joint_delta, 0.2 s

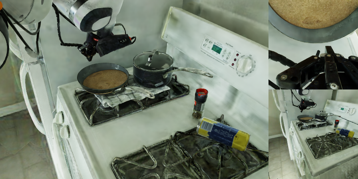R joints 19 26 8 -87 27 121 -82, 612 405 146, -6 48 -87, -100 -8 2, 0. Camera 216 -362 594, 51 63 -58, 78 -63 0

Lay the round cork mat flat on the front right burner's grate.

R502521504519503514490501
